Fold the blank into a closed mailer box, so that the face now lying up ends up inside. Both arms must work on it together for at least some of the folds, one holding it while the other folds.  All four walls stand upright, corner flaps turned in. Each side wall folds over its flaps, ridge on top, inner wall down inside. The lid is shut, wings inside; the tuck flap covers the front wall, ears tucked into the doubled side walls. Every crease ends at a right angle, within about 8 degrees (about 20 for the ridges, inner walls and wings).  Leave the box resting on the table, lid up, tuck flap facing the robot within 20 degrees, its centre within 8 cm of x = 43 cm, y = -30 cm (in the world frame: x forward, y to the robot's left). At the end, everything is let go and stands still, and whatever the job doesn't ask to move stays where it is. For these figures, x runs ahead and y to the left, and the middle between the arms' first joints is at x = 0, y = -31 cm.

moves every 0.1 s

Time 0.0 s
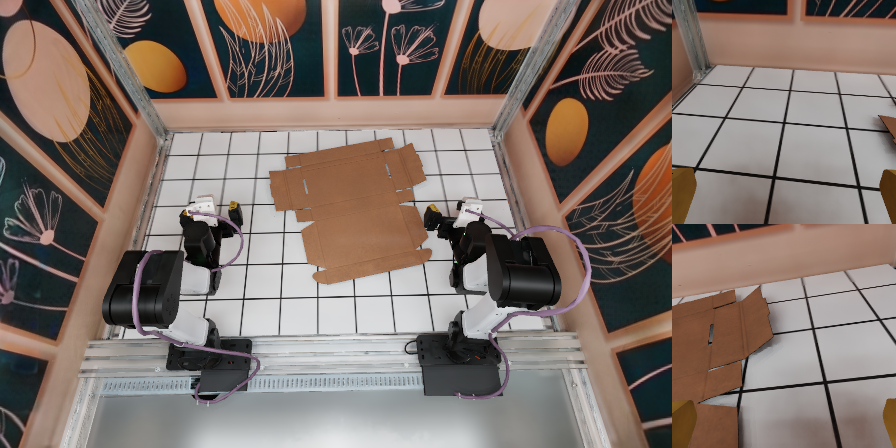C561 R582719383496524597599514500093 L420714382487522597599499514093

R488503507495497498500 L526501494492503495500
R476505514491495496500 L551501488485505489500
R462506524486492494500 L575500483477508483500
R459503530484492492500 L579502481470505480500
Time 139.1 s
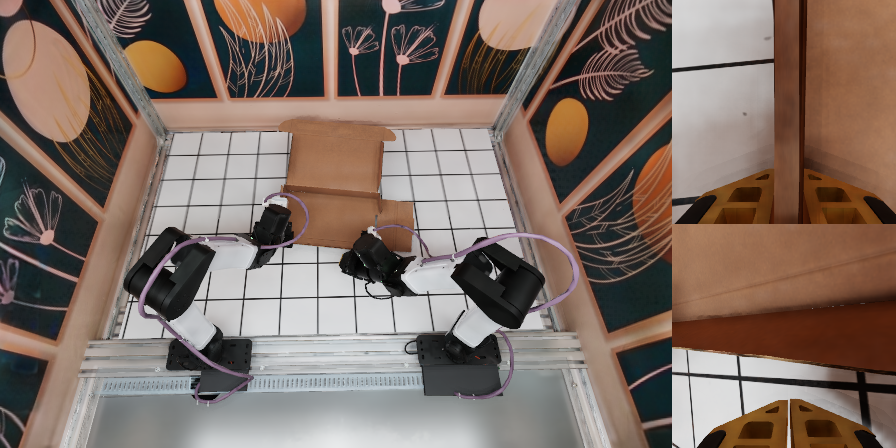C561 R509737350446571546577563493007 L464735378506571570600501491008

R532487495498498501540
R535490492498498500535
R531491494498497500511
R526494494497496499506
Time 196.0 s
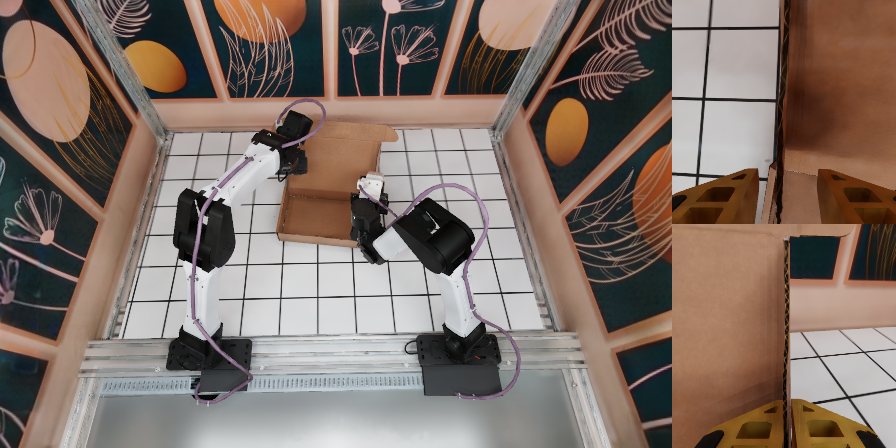C561 R532713403525505597596490475001 L470709410491585551600507505028

L496512502497500502500
L498506501499500501472
L499500500500500500472
L500498500500500500489
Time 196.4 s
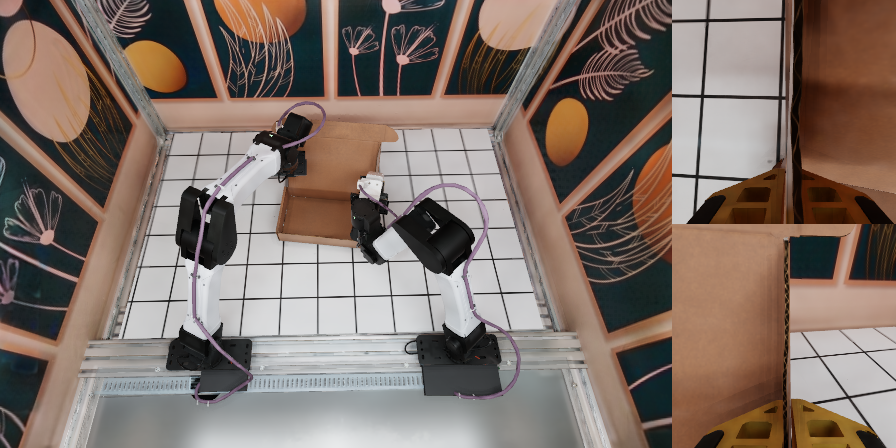C561 R532713403525505597596490475001 L469711411490586550599509505001

hold
hold
hold
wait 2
R500500500500500500539 L500498500
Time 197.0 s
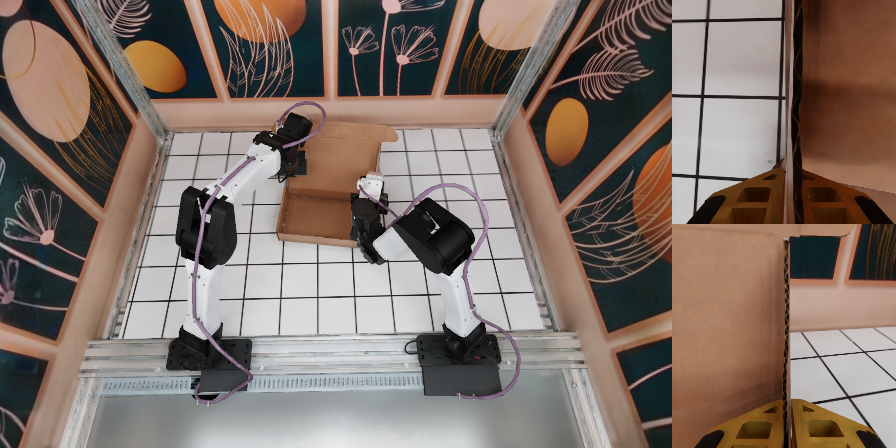C561 R532713403525505597596490475007 L469711411490586550599509505001

R500500500500500500540
R500500500500500500526
hold
hold
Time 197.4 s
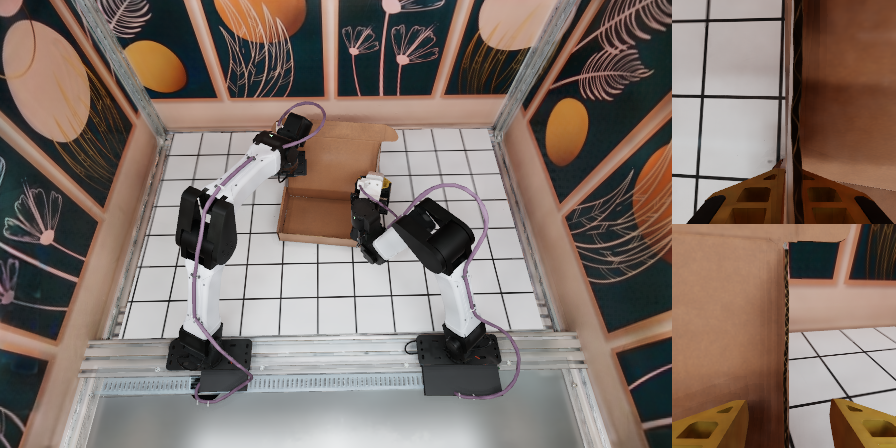C561 R532713403525505597596491475040 L469711411490586550599509505001

hold
hold
R496495486
R493490473
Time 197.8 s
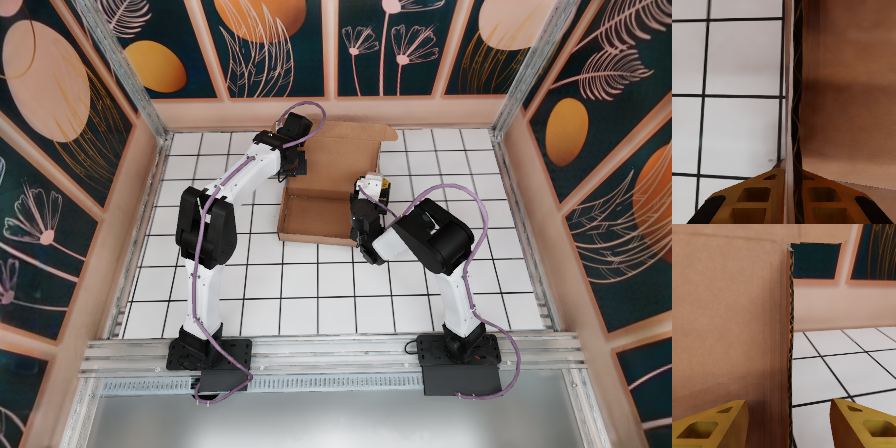C561 R530713402524505597597490477040 L469711411490586549599509505001

R492484461495499501500
R499475455490499503500
R507468459483499506500
R511474462476497506500
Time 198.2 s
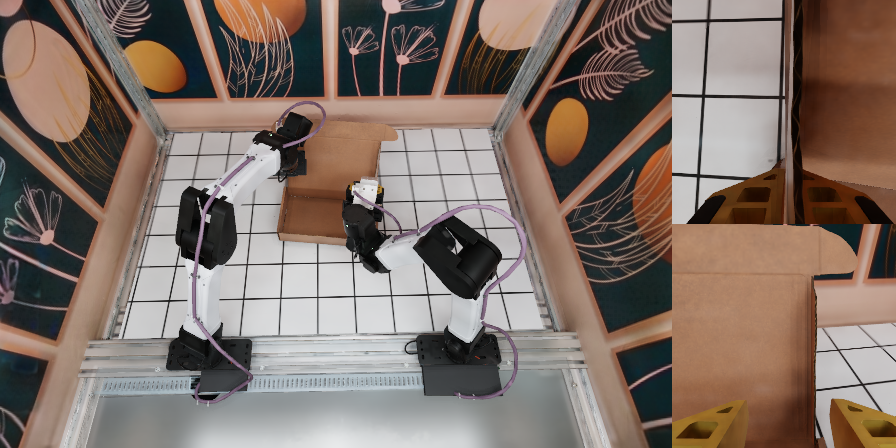C561 R525701390516512598599498485040 L469711411490586550599509505001

R513489463468495503500 L500499497505500500499
R508499465463491501500 L500499495508500499499
R503498464461488498500 L499498489516500498499
R502494460460486497500 L498493484522500498499
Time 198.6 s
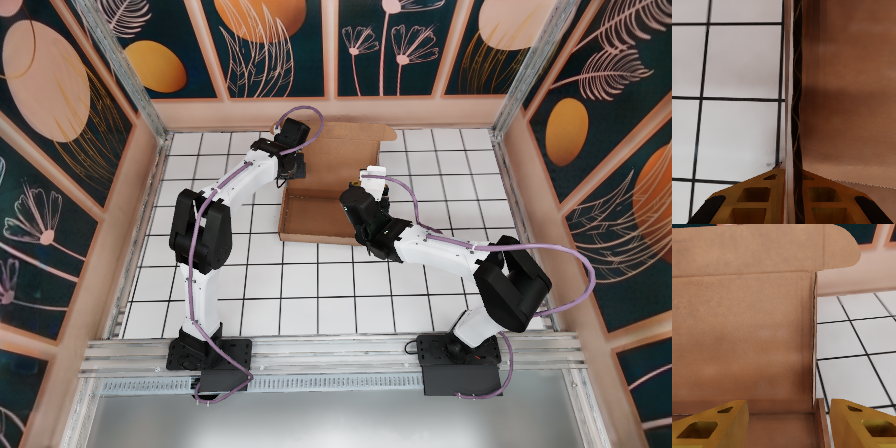C561 R523692384504538592600503495040 L468712409492582556600506506001

R497487459461485494460 L498494483526499499499
R494485458462484492460 L500494485528499500499
R487481458462483490482 L501495486529499499499
R482480458462482488500 L501496486530500499499
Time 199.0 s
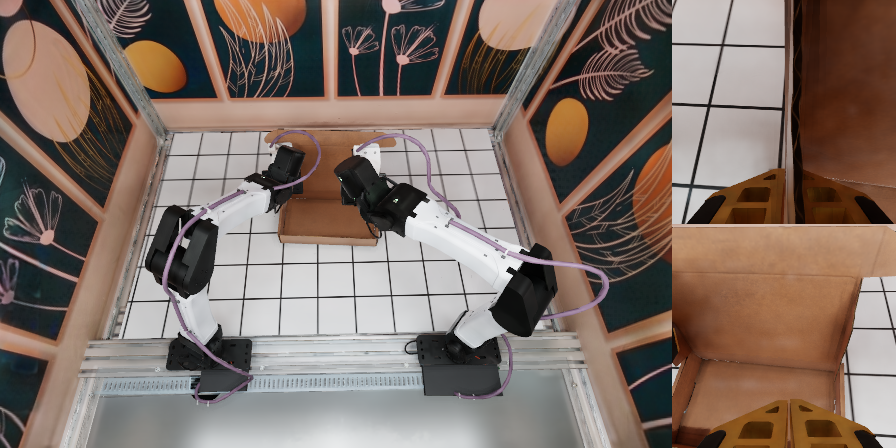C561 R514677377488562578599506511000 L467712403492566575600502508001

R485492462466484487500 L500497486530500499499
R493502465470487486500 L500499486530500498499
R508513469478492486500 L500500486530500498499
R514515477485496488500 L500501484530500497499
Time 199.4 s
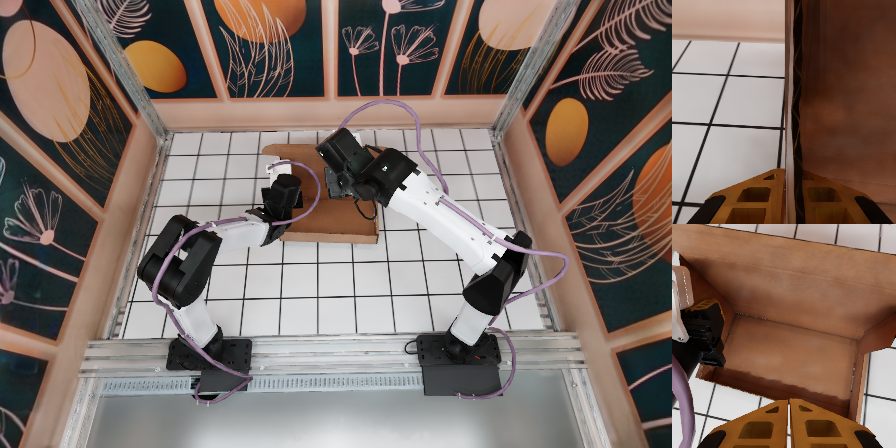C561 R507673372482578560597505522000 L467713399494543590600499508001

R516514482490498490500 L499502483529500497499
R514509488493499493500 L499503484530499497499
R511506491496499494500 L499503486526499497499
R510504493497500495500 L499501485521500497499
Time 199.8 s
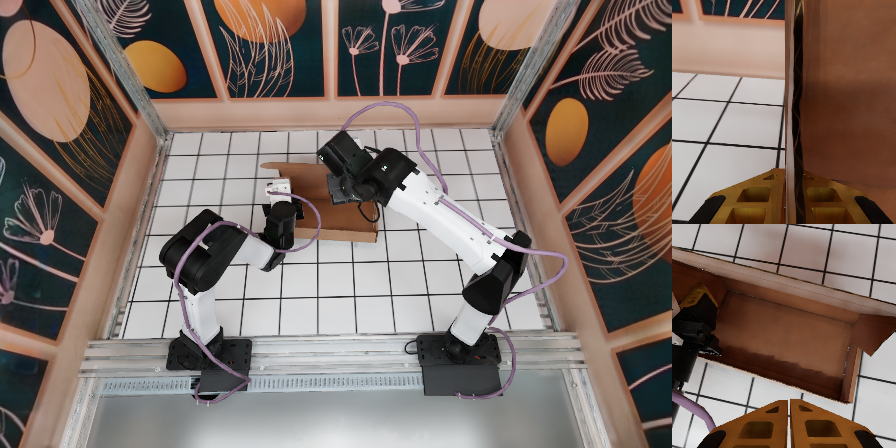C561 R509675369485582555597502523000 L467716397493518598600495508001

R509503495498500496500 L499498487514501498499
R507501497499500497500 L499497488508501499499
R504499499 L499496490505500499499
R503498500 L499496490503500500499
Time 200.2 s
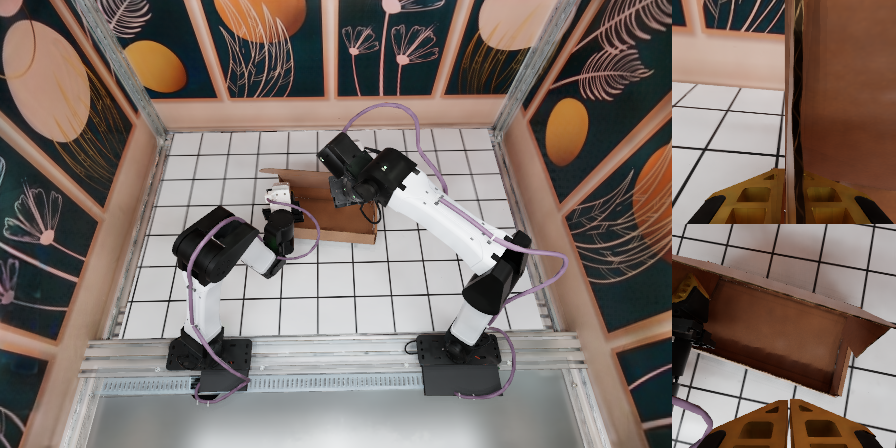C561 R510676367488584553597500523000 L467716396494512599600494507001

R502498501 L499496490503500500499
R501497502 L499497490
R501497502 L499497492
R501497502 L499496496
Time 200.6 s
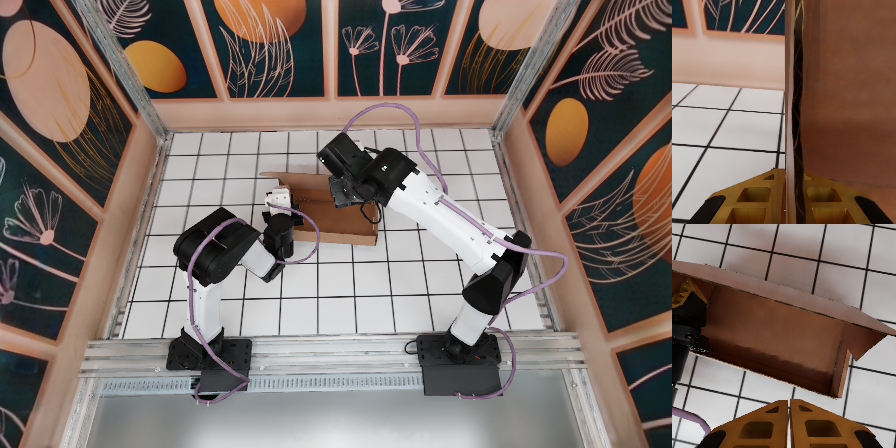C561 R511676367488584553597499524000 L467716394494510599600494506001

R501497502 L499496499
R501497502 L500497500
R501497501
R500498501
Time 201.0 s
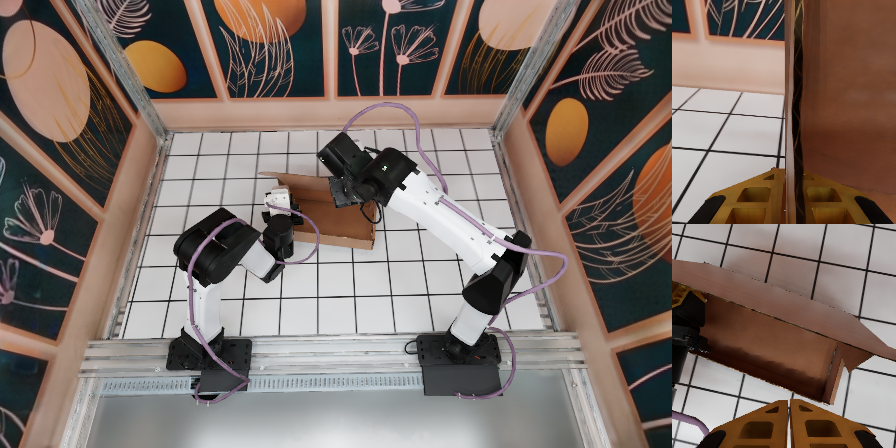C561 R511676367488584553597499524000 L467715394494509599600494507001

R500498501
R501498501
R502499522 L500501500500500500533
R503499542 L500501500500500500533
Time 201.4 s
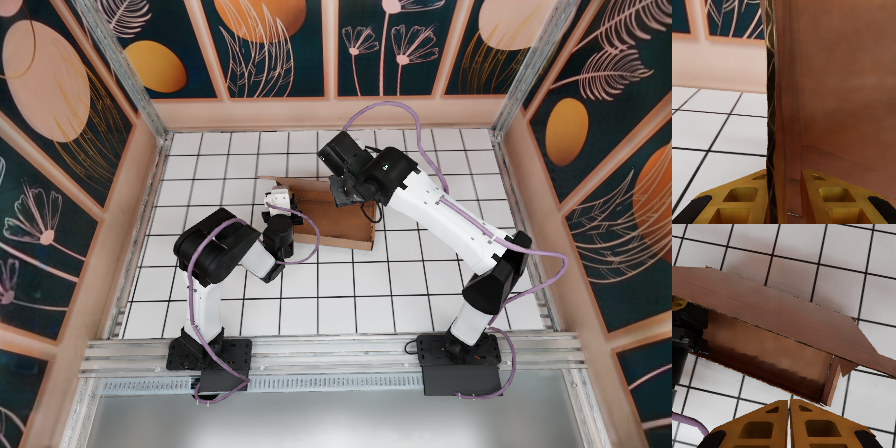C561 R511674370487583555597499523000 L467715394494508599600493507022

R502504554 L500501500500500500523
R498515553
R491525532496496500500 L501502483494502500500
R488525517496495501500 L502501466489503500500
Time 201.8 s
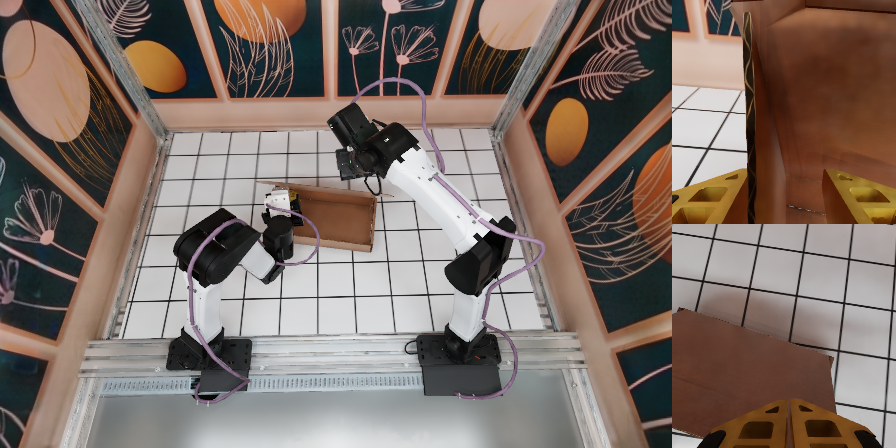C561 R515676385491582557598497519000 L467716391495511599600494506033

R487526501497496502500 L502500457486503499500
R488531493497497502500 L501496460487502498500
R490528492496497502500 L480506474490499499500
R490511493499497504500 L459518484490498502500
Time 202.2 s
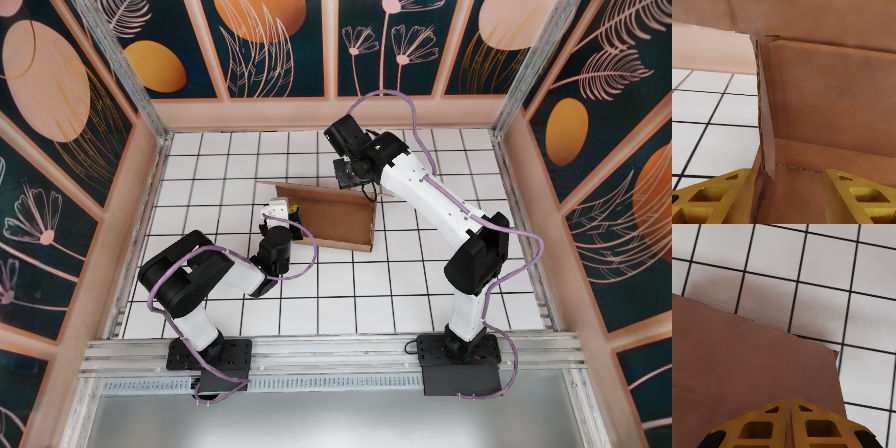C561 R514685385493584553598494521000 L467713380499519598600492502033

R490496497502498506500 L450520491491499502500
R491496496501498506500 L452511495492502499500
R492499494500498505500 L470501495485510492540
R493502494499498504500 L484499494478517488540
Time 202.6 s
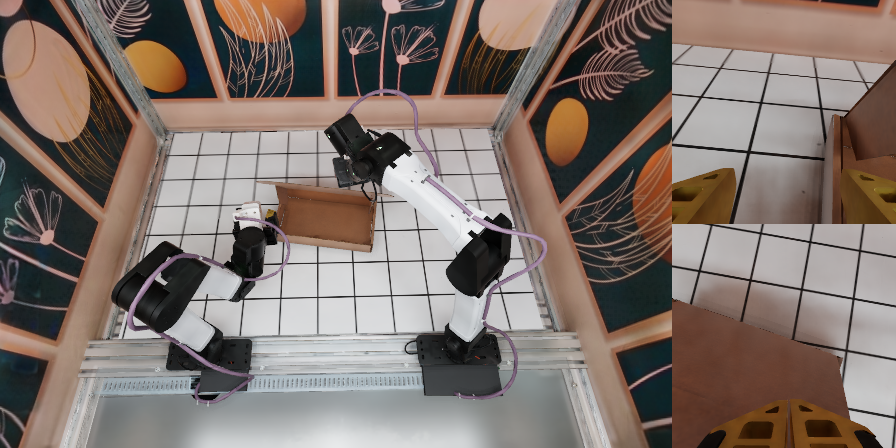C561 R513683385491583555598496521000 L451717378495526596599493508052

R493502495499498503500 L493503490470521486527
R495501497499499503500 L500513487463524485507
R497500498 L504518482458526484500
L506517476457526483500
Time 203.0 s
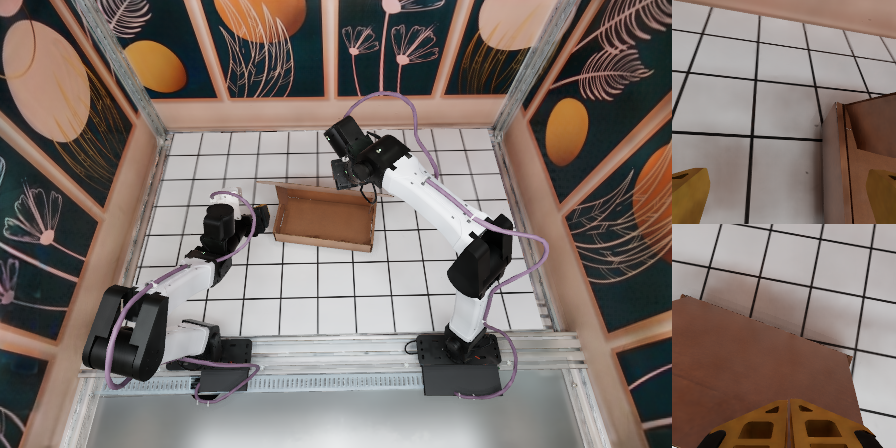C561 R511684384488583554597499523000 L443714379514550585597478497079

L508511470457526481500
L510504466459526481500
L510500464459526480500
L511499460459525479500
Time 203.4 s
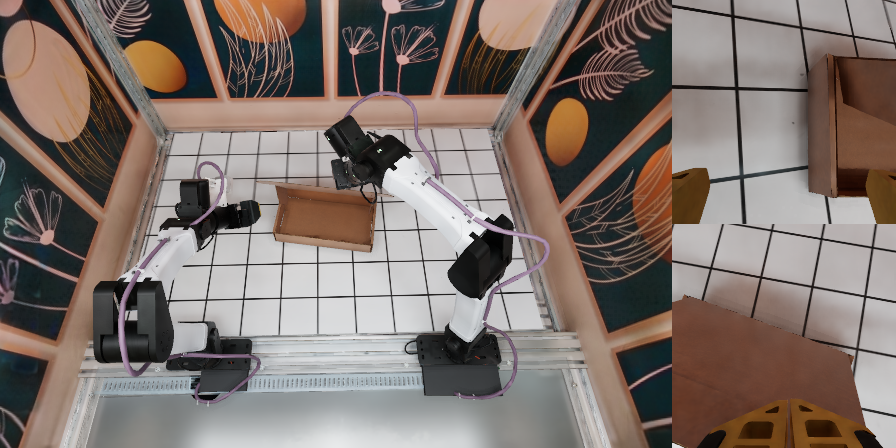C561 R511684384487583554597500523000 L441714376536572559592462490079

L512493456459525479500
L513487454460524478500
L513483456466520480500
L513482458471516481500
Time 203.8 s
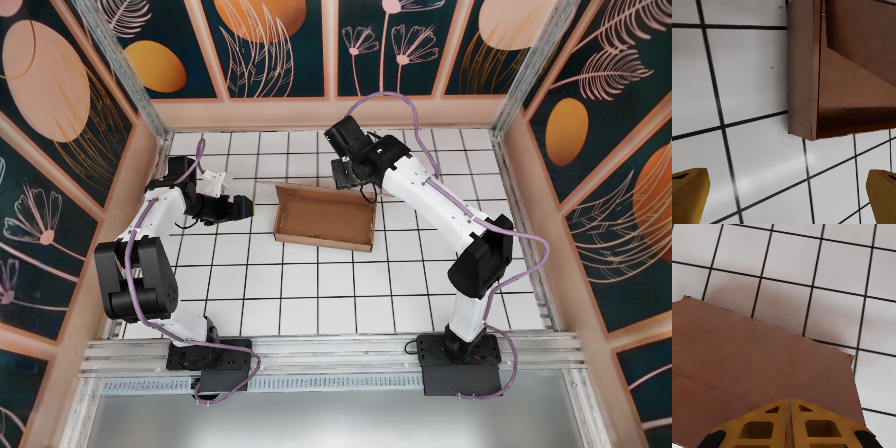C561 R511684384487583554597500523000 L442713371554580525584447488079

L512483463480510485500
L511484471486506487500
L509485478491503490500
L507485485493501491500
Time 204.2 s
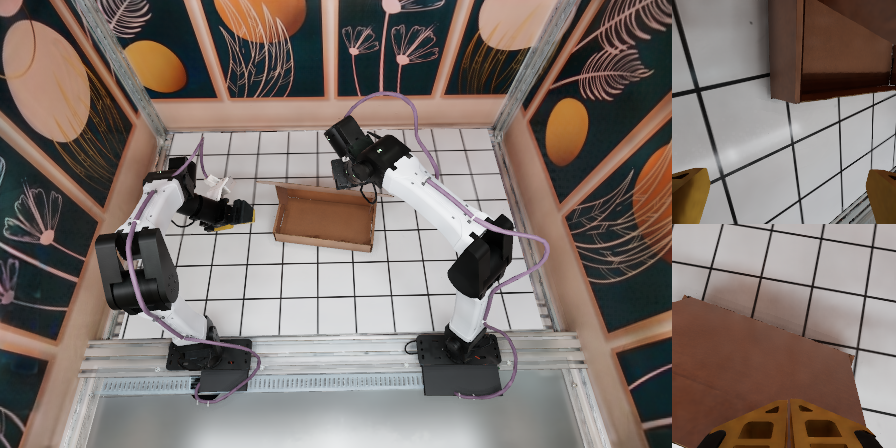C561 R511684384487583554597500523000 L443713366559580513581442489079

L505485489495500492500
L505485490495500492500
L505487491495500493500
L505491491495500494500
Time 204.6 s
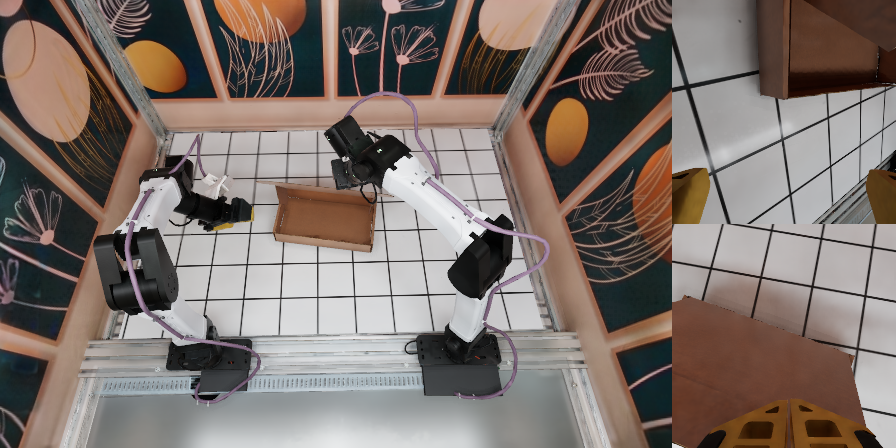C561 R511684384487583554597500523000 L444710365563577512578438489079

L504496492496500496500
L502499494497500498500
L500501496
L499501498
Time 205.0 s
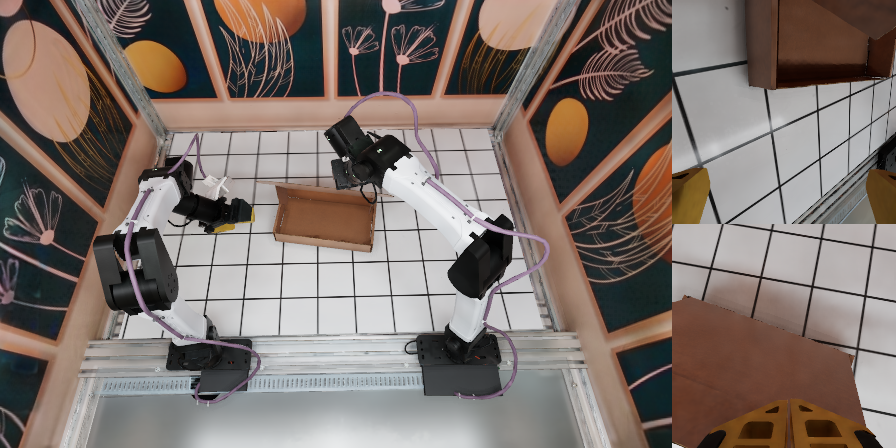C561 R511684384487583554597500523000 L445709363565575510576435491079

hold
hold
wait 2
R497509490
R494518480500501499500
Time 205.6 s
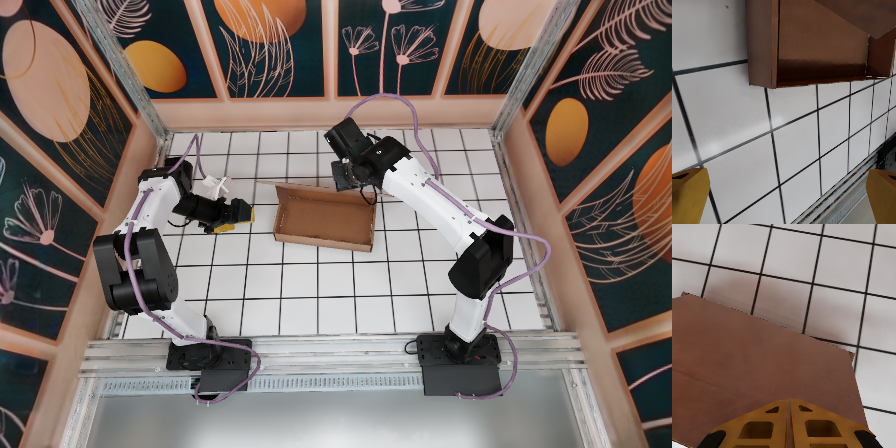C561 R511684383488583554597500523000 L445709363565575509576435491079

R493522473
R492518475503502501500
R494517478504503502500
R495518479505504503500
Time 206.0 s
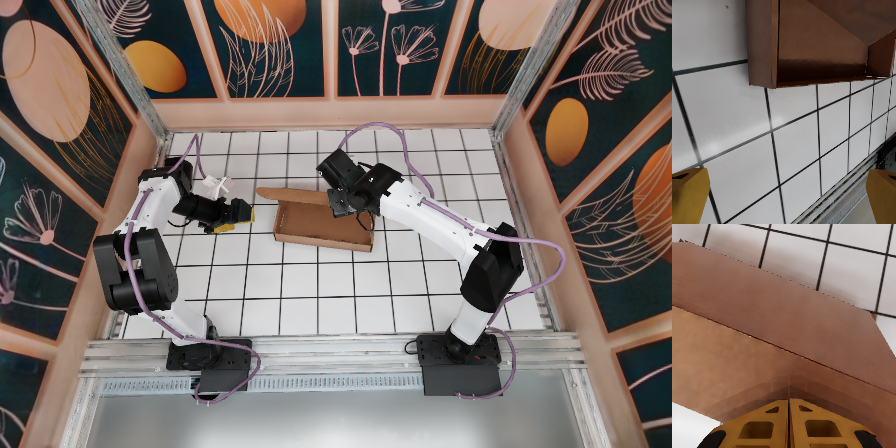C561 R510695370489586550597498525000 L445709363565575509576435491079

R496513487505504503500
R495517488505504503500
R495520489505504503500
R495520489505504502500
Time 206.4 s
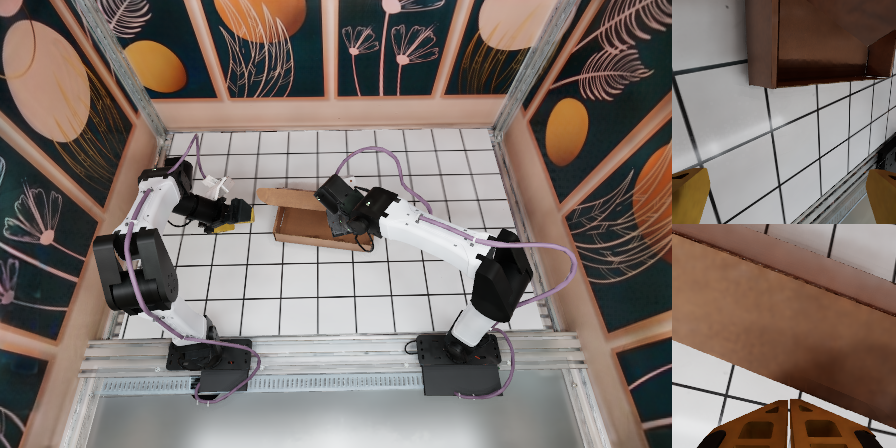C561 R509703362489586551597498525000 L445709363565575509576435491079

R495525494504504502500
R496529502505504503500
R498526506505504503500
R497527510505503503500
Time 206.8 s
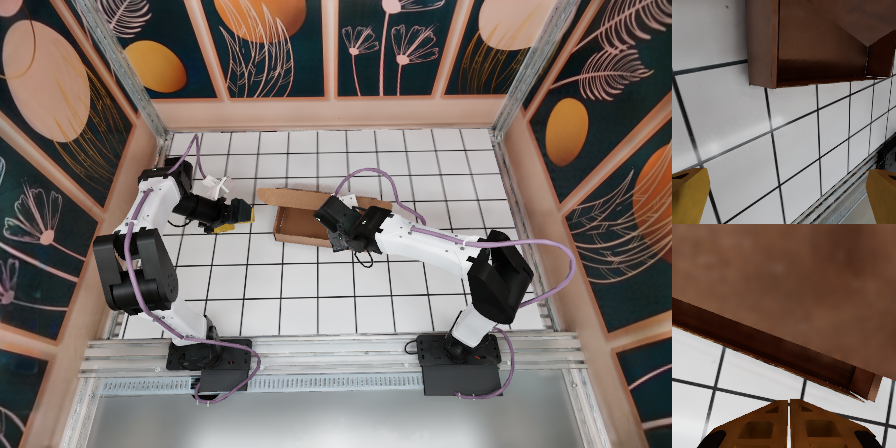C561 R510714359490586551597498524000 L445709363565575509576435491079

R494525514505502503500
R494522514505502502500
R497524515503502500500
R497525516503502499500
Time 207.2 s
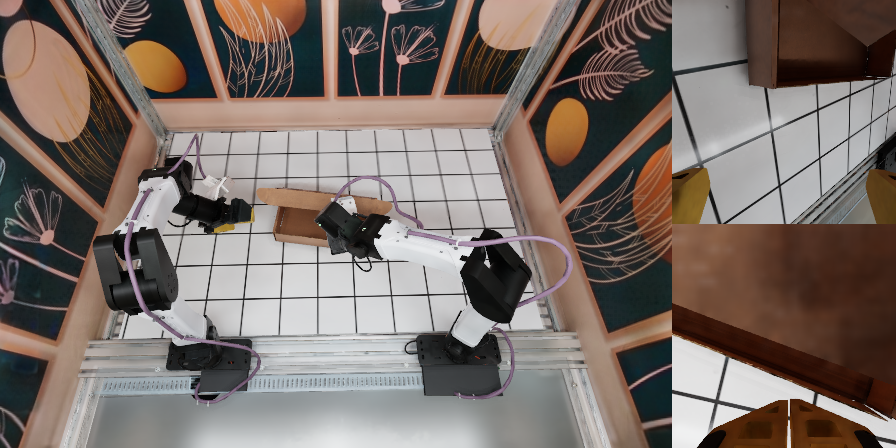C561 R508718360486584553597501524000 L445709363565575509576435491079

R500527515
R502523513
R502520512
R501517512
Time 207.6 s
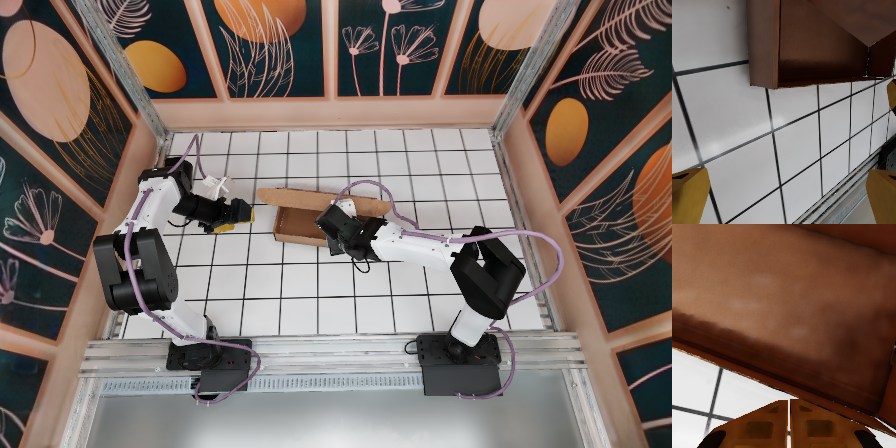C561 R508722361486583554597502523000 L444709363565575510576436491079

R502519511
R504521510500500496500
R505521509500500496500
R504521507500500496500
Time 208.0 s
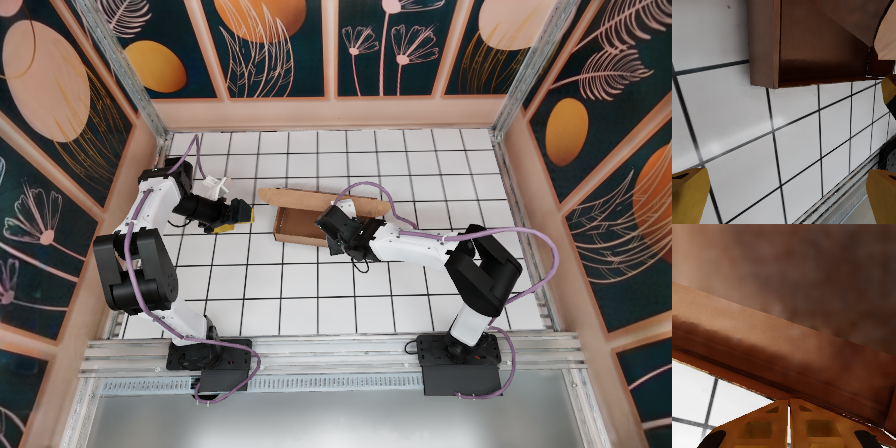C561 R507725363486583555597502522000 L444709363565575509576436491079

R503520506500500496500
R503517505500500496500
R503515505500500497500
R503513505500500497500
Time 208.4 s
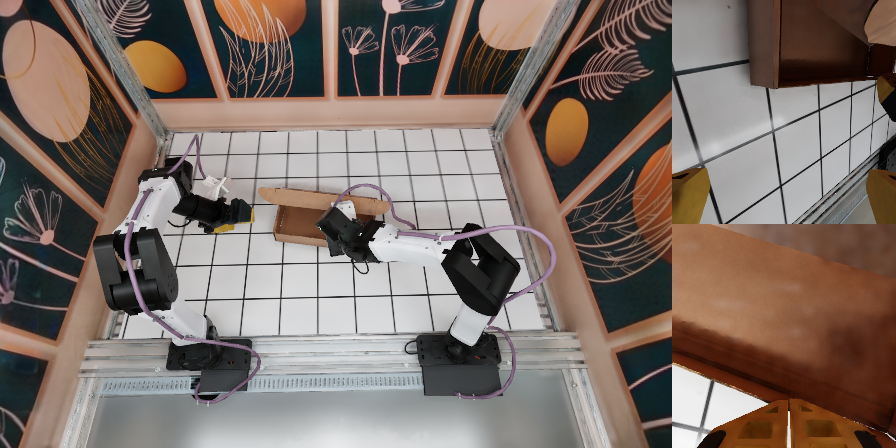C561 R507727363486582555597502522000 L444709363565575509576436491079

R503512505500500496500
R503512505500500496500
R503511505499500496500
R503510505500500497500
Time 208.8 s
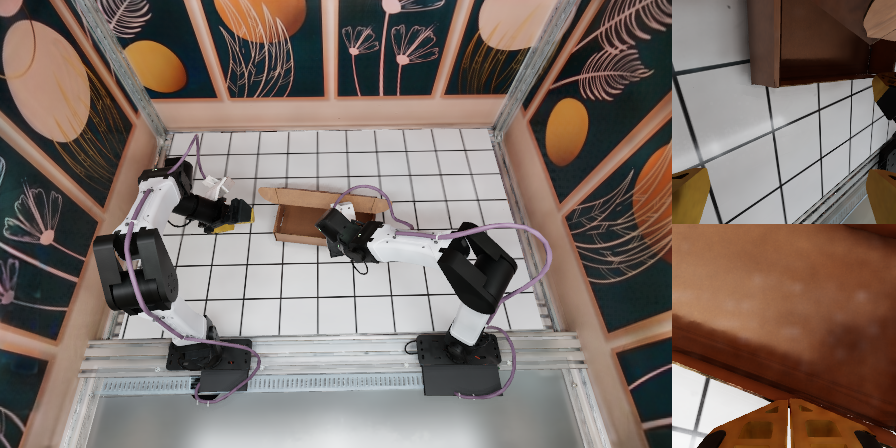C561 R508729363487583554597501523000 L444709363565575509576436491079

R503505504
R501501504
R501500502
hold
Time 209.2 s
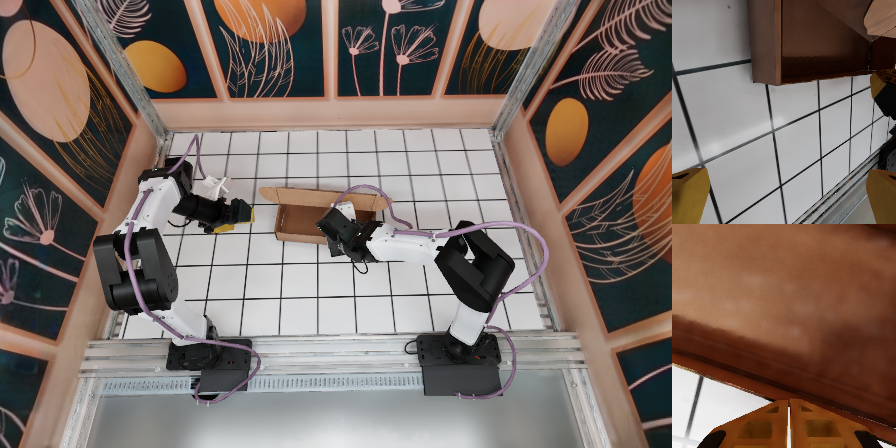C561 R508730364487583554597500523000 L444709363565575509576436491079

hold
hold
R501497484
R502493468
R506489459499496500500
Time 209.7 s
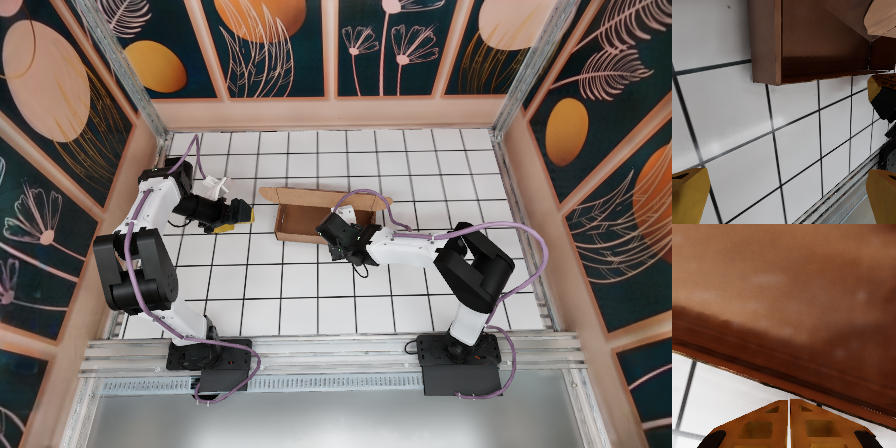C561 R509731360489583554597497524000 L444709363565575509576436491079

R508480456500492502500
R527475466500483503500 L504497503501497493500
R544479472500475502500 L507494506502493485500
R555483476498467501540 L511489510504489476500
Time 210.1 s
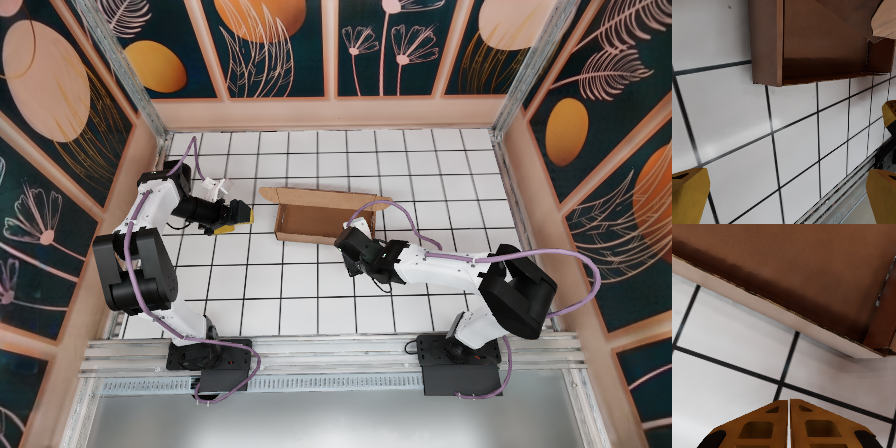C561 R520726350481583553593497537007 L444710363568572512573432493079

R555483481498461502540 L516482514505487468500
R540483484495466506540 L519476517507486464464
R528487481491472509521 L520471519509485462464
R516490479483485515534 L520467520511485462480
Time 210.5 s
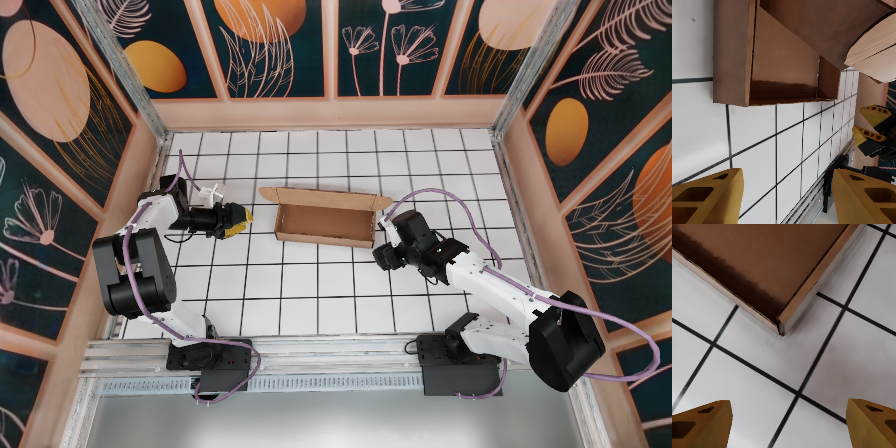C561 R539721352469582547585501553062 L448710365583550525551414503044

R512490478478498520524 L518464522512485461500
R508484482475507524511 L516461524513485461500
R504475487475513527500 L514458526513487461500
R500469495476517529500 L514457523514489464500
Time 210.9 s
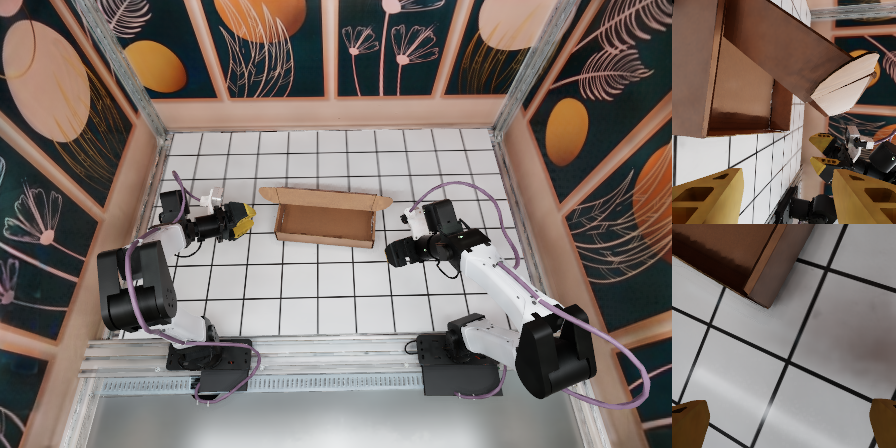C561 R548719351461585535589525539079 L451708369587526541527404505044

R498471496474519530500 L515457517514491466500
R495473498472520530500 L515462510512494470500
R492472501472521530500 L516465502510497475500
R488472502476518527500 L515464496510499479500
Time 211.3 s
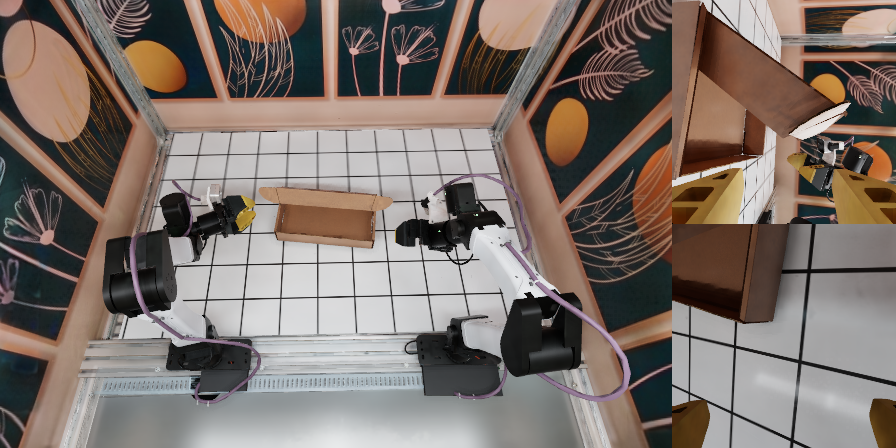C561 R551714355451583528587549509079 L451707375586512549511401504044

R485474500480514524500 L513464493510500484500
R485479495486508518500 L511467493510501488500
R486482492490504514500 L508473496509502493500
R487484491494501511500 L506480500508502496500
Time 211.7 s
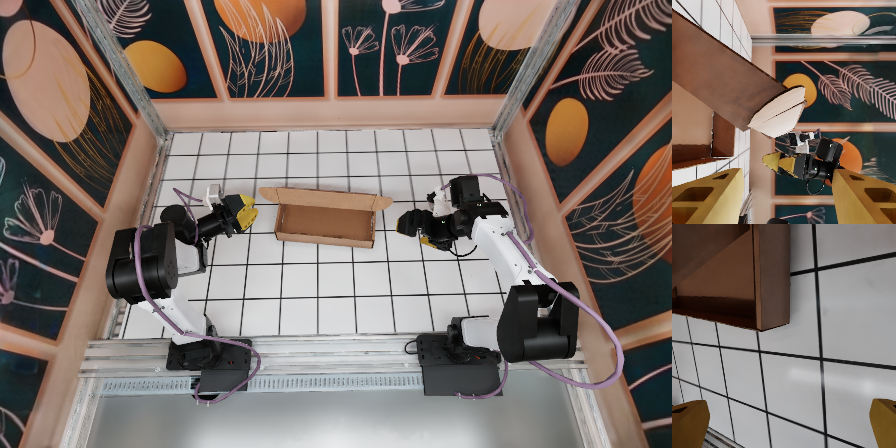C561 R550712356445580524582557494079 L453701373587500550501400499044

R488485492496500510500 L505488500505501498500
R489485494497500509500 L505493500503501499500
R489485494497500509500 L505495500
R490486495498499508500 L505497500
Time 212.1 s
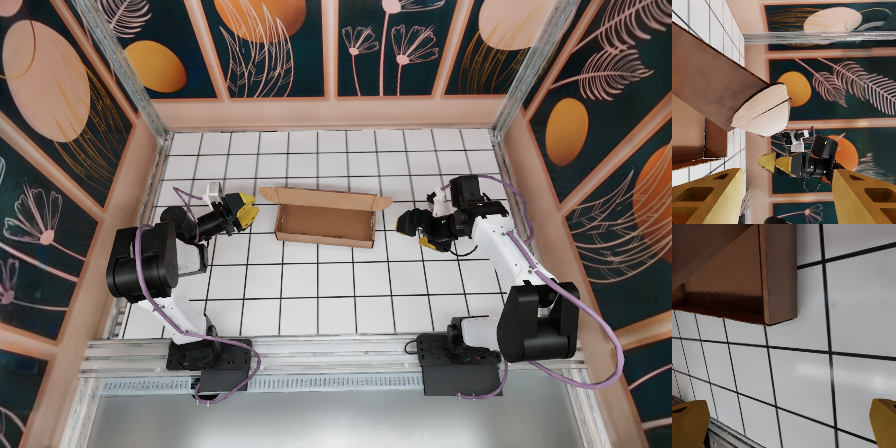C561 R549711356442579522579560491079 L454698373587498549499400496044

R492489496499499506500 L503498501
R495493497500499504500
R497496498
R499497499 L499500502
